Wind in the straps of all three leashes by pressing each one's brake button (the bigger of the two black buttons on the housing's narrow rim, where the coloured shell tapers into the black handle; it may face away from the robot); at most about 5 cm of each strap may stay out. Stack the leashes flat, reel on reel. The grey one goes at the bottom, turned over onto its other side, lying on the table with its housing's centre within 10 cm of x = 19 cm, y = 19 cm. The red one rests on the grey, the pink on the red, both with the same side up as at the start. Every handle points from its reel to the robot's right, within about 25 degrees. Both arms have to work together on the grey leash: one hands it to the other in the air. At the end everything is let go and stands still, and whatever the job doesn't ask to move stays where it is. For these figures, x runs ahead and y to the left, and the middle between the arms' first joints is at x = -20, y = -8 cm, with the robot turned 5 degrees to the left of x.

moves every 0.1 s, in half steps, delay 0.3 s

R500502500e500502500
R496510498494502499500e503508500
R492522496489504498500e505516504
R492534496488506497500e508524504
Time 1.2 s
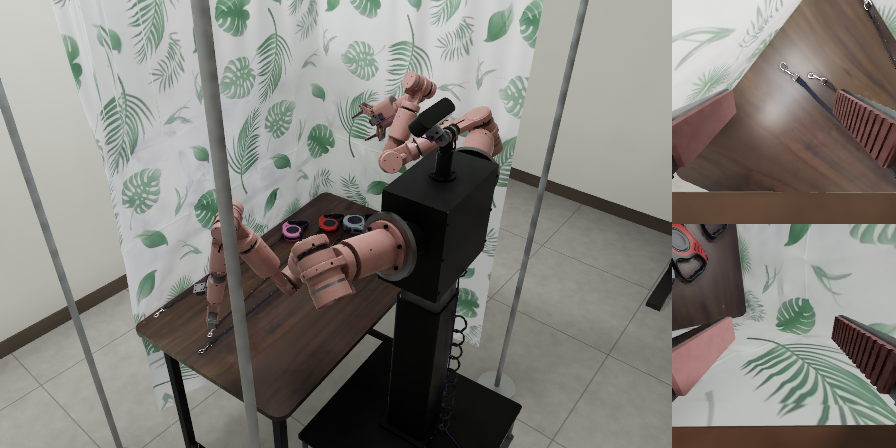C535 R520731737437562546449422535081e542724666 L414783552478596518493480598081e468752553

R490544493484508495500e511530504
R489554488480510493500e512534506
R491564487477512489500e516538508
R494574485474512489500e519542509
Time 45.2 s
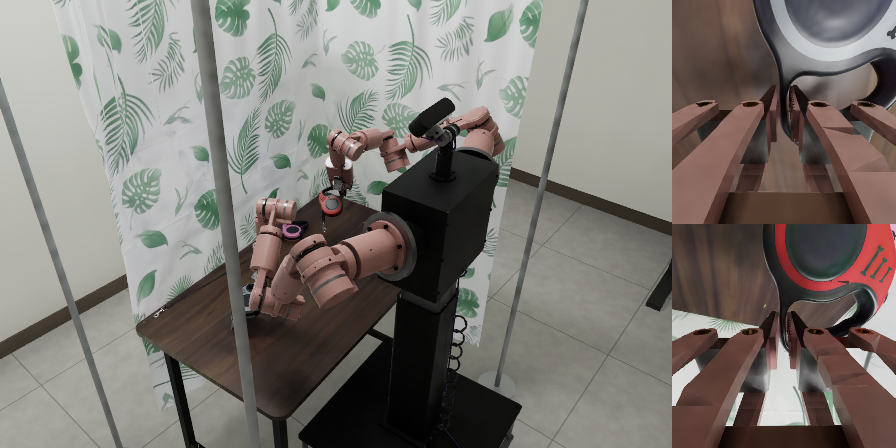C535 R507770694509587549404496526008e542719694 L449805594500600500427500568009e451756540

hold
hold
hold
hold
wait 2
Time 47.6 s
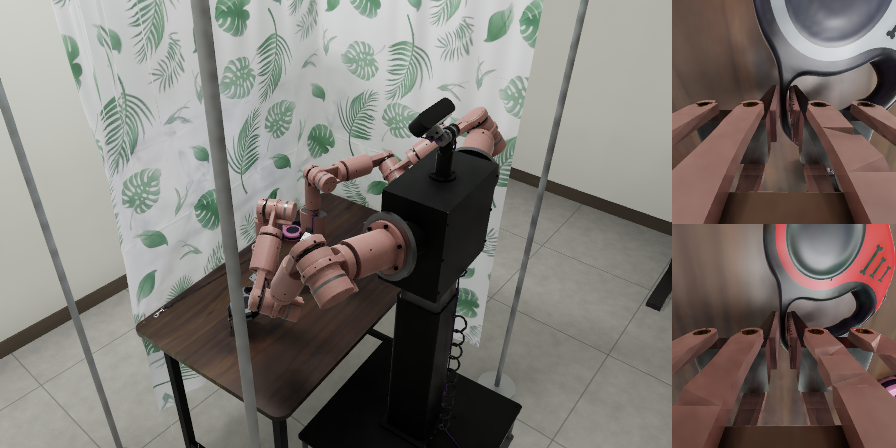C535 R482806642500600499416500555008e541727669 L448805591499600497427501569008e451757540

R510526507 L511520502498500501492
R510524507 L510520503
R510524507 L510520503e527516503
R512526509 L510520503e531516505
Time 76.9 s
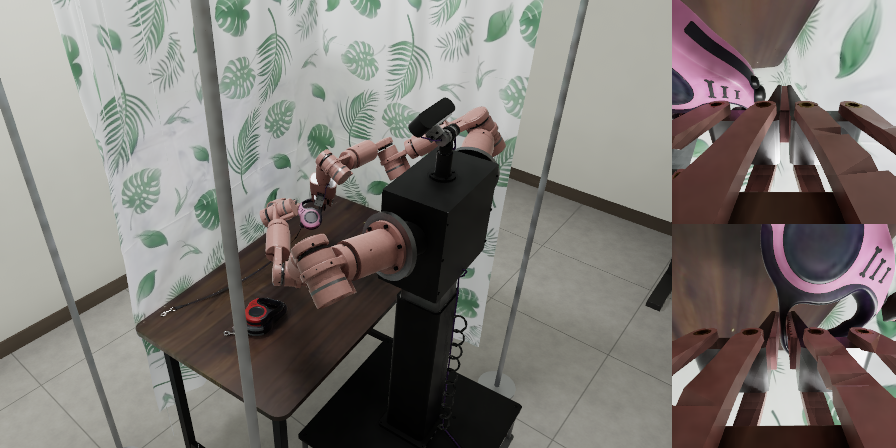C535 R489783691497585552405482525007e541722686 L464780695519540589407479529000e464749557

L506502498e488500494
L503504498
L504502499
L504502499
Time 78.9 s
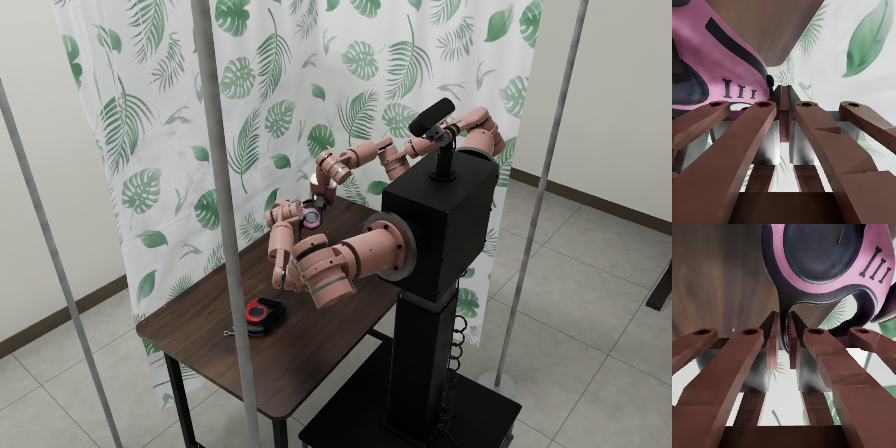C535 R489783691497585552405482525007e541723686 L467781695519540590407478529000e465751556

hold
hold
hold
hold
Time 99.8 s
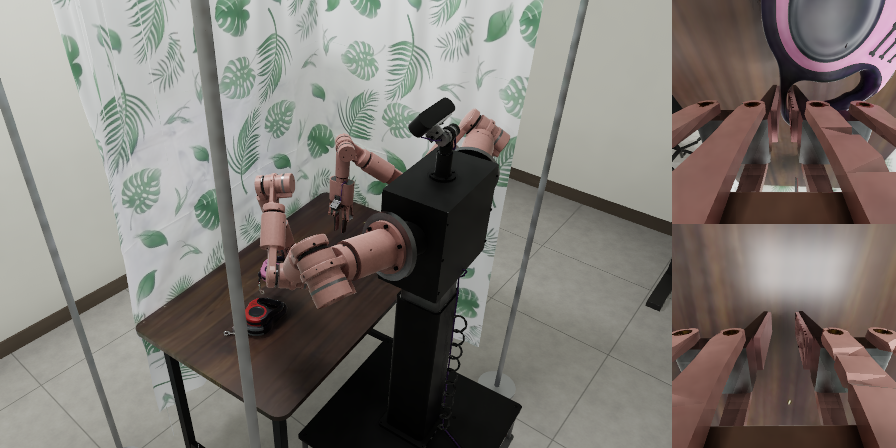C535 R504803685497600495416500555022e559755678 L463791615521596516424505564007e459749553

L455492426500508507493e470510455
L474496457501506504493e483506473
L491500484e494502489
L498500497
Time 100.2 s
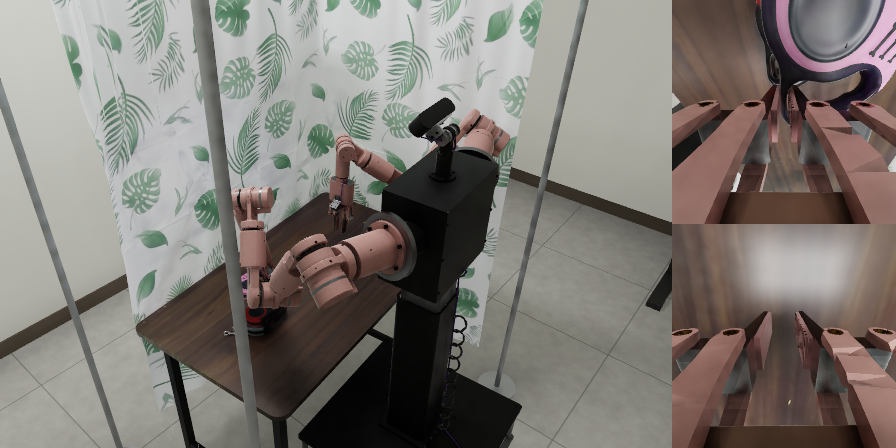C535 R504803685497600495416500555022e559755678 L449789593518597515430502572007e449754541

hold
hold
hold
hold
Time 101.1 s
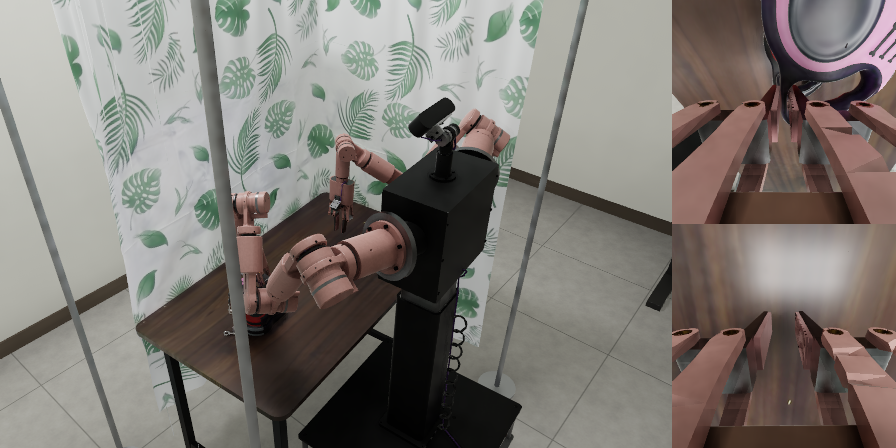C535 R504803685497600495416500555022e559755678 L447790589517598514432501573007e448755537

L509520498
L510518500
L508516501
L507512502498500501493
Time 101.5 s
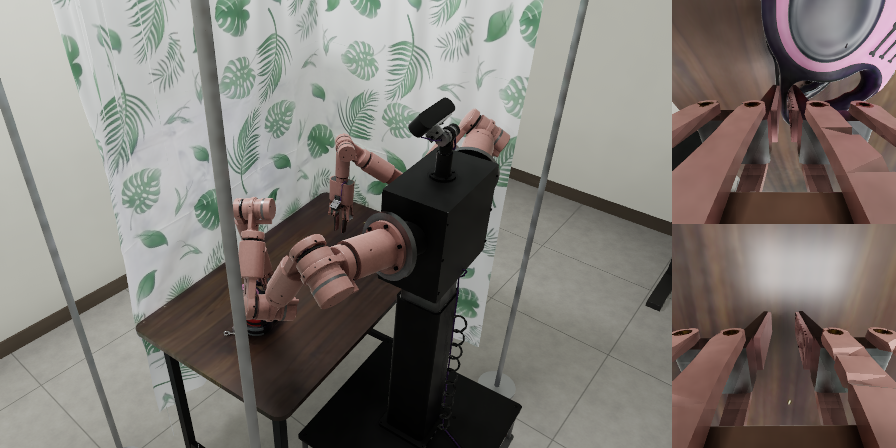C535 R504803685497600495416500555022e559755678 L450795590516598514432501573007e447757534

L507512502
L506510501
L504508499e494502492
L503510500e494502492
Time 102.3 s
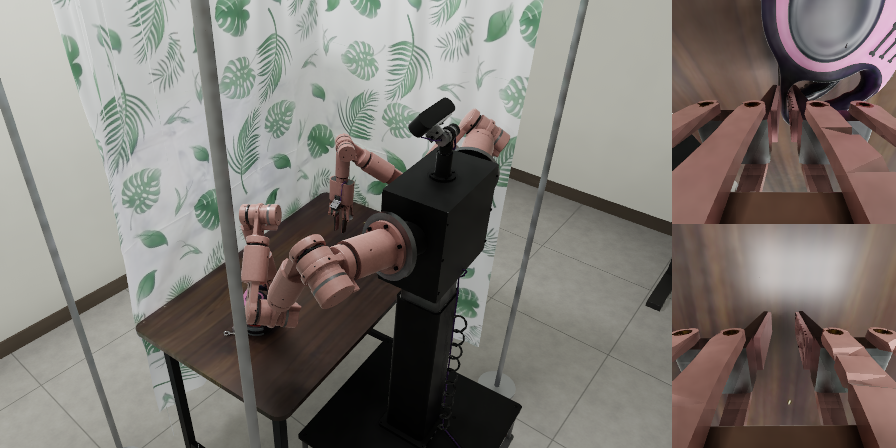C535 R504803685497600495416500555022e559755678 L453800590516598513432501573007e449760532

L501506502
L501506502
L502504499
L502504499
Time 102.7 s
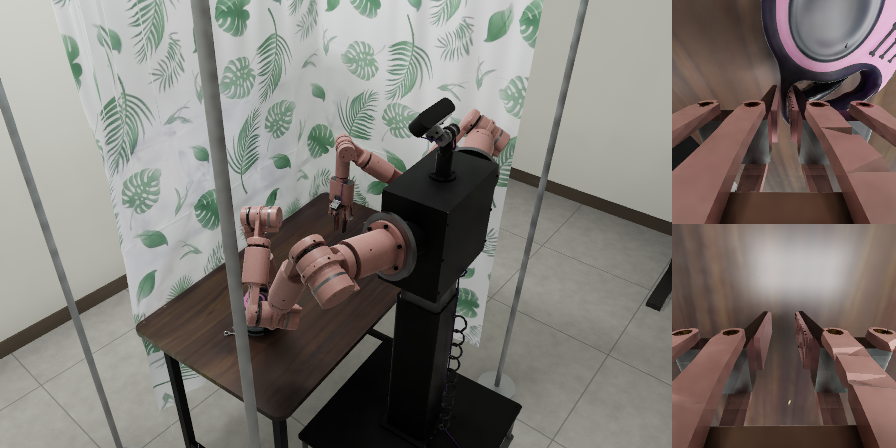C535 R504803685497600495416500555022e559755678 L454802590516598513432501573007e449760531

L501506502
L500506500
L502504499
L502504499
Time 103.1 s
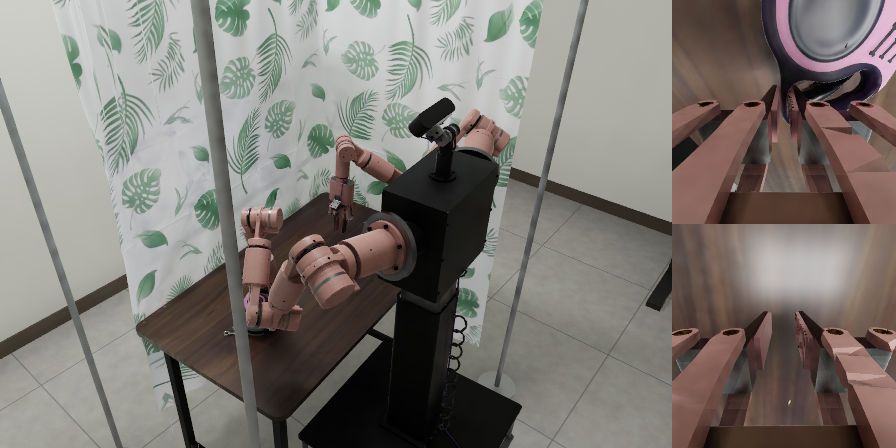C535 R504803685497600495416500555022e559755678 L454803591516598513432501573007e450761531

L500504500
L501504502
L501504502
L500504500
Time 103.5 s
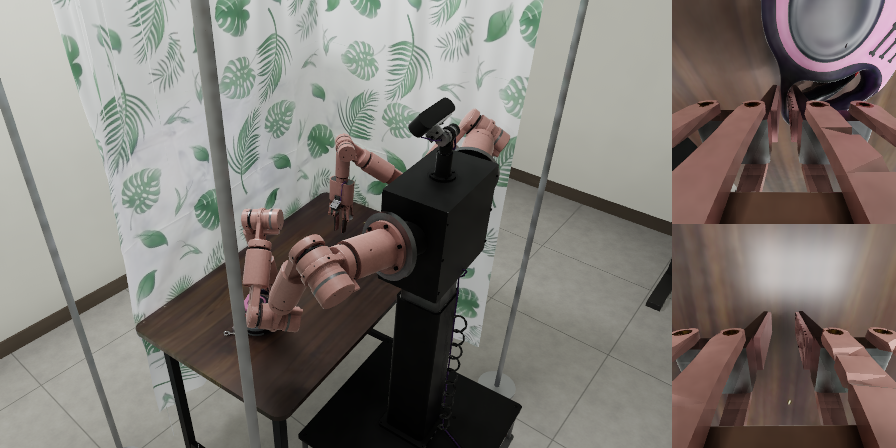C535 R504803685497600495416500555022e559755678 L454804590516598513432501573007e450761530

L500504500
hold
hold
hold
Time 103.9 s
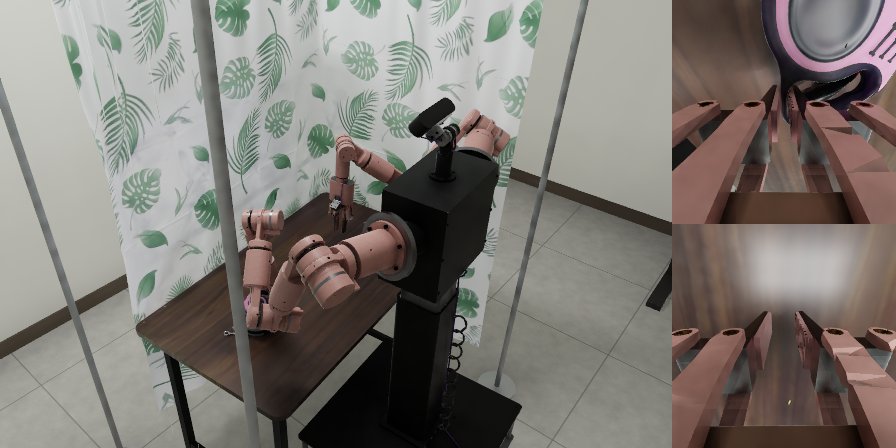C535 R504803685497600495416500555022e559755678 L454804591516598513432501573007e450761530

hold
hold
L502500499498500501516
L500500500498500501516
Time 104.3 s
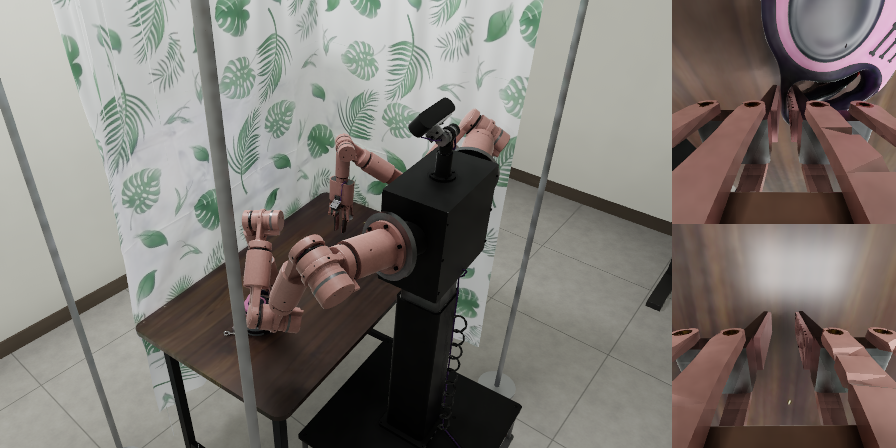C535 R504803685497600495416500555022e559755678 L454805591516598513432501573007e450762530

L500500500500500500513
hold
hold
hold
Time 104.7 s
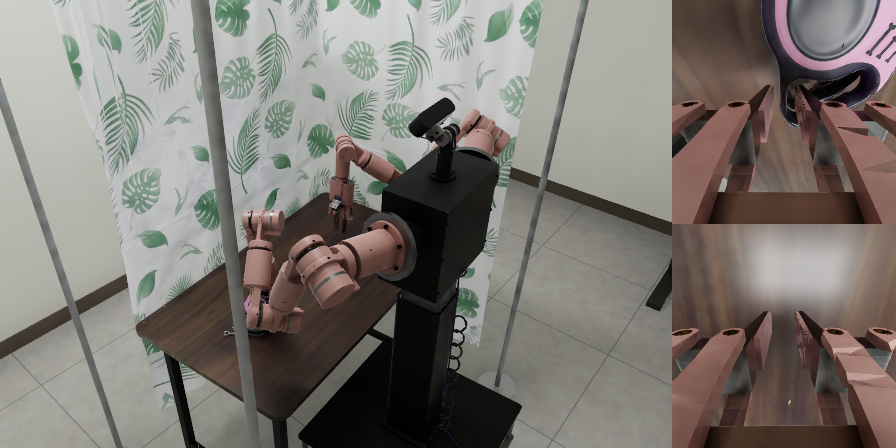C535 R504803685497600495416500555022e559755678 L454805591516598513432501573020e450761530

hold
L499488498
L495476496
L494474499
L496474498
L496472498
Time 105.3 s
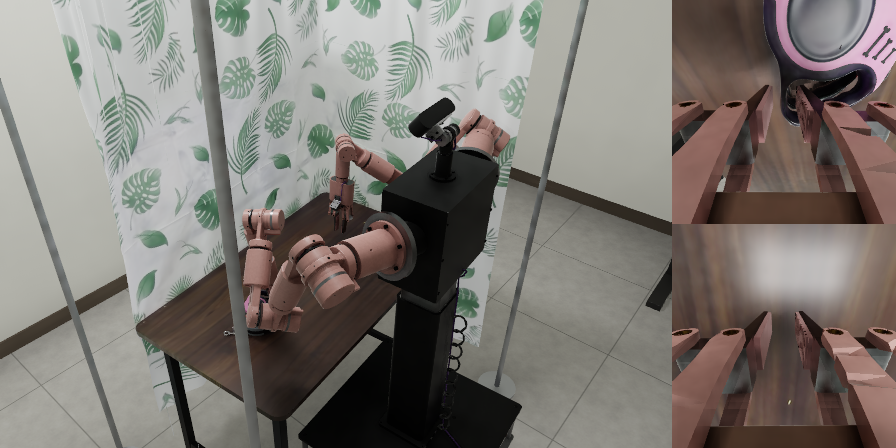C535 R504803685497600495416500555022e559755678 L454803590515598512432501573021e450761531

L496472498
L496476498
L496476498
L496474498
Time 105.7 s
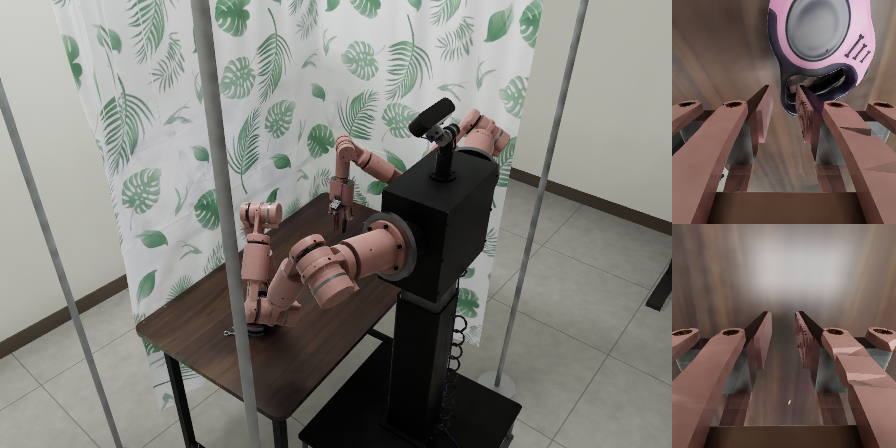C535 R504803685497600495416500555022e559755678 L453797590515598512432501573021e448759533

L496474498
L496474498
L495472496e482482503
L495472496e480480503
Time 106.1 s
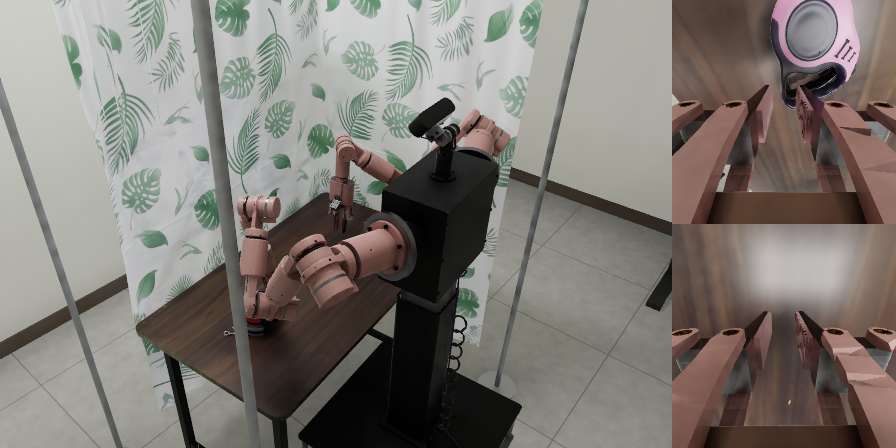C535 R504803685497600495416500555022e559755678 L452792589515598512432501573021e447756535

L493476498
L497488500
hold
hold
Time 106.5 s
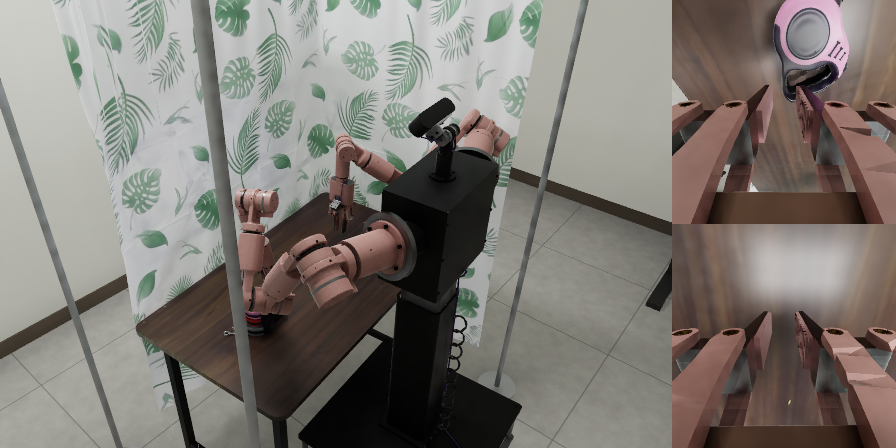C535 R504803685497600495416500555022e559755678 L452786588515598513432501573021e444753537

hold
hold
hold
hold
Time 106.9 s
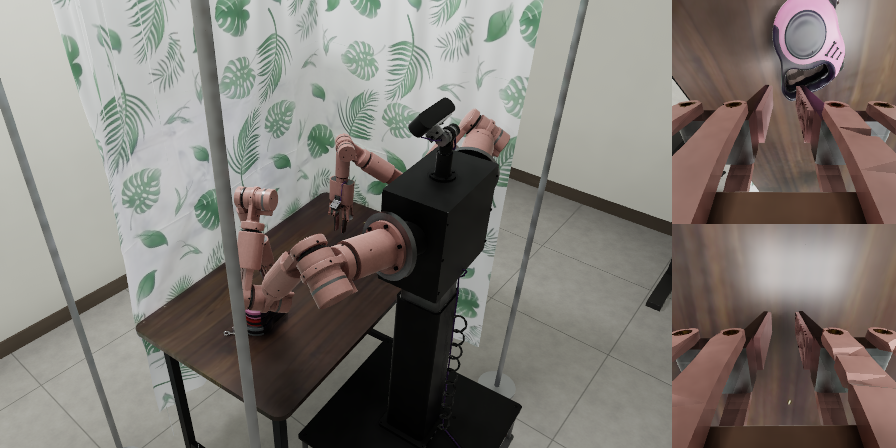C535 R504803685497600495416500555022e559755678 L451785588515598513432501573021e444752537

hold
hold
hold
hold
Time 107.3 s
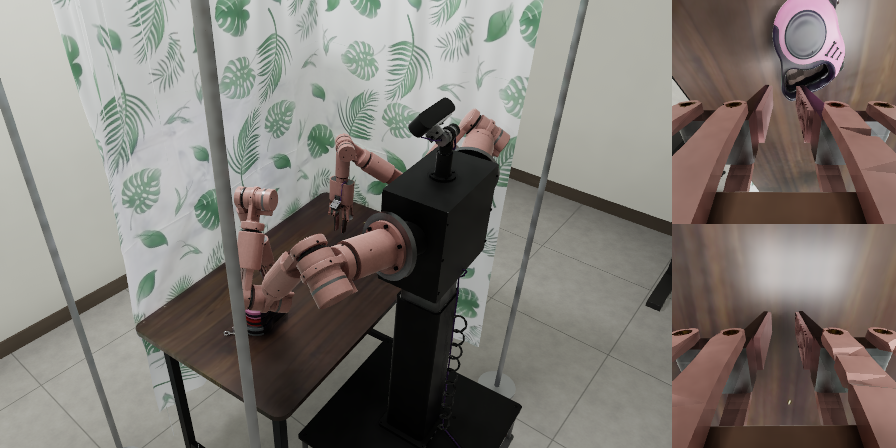C535 R504803685497600495416500555022e559755678 L451785588515598513432501573021e444752537

hold
hold
hold
hold
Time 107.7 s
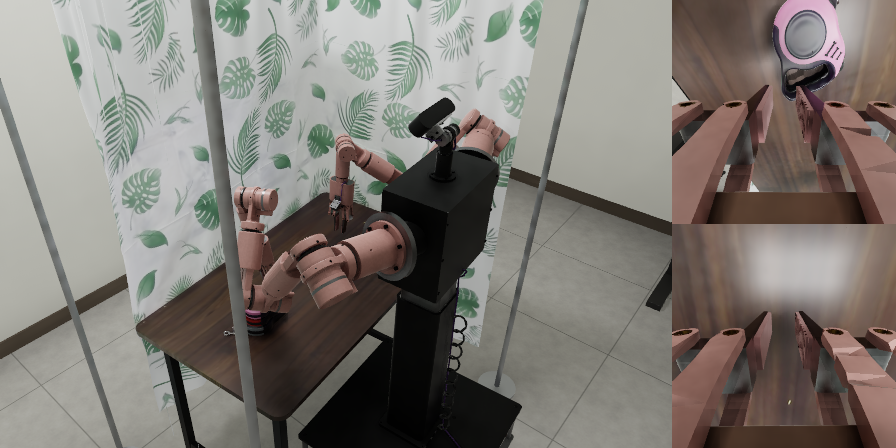C535 R504803685497600495416500555022e559755678 L451785588515598513432501573021e444752537

done
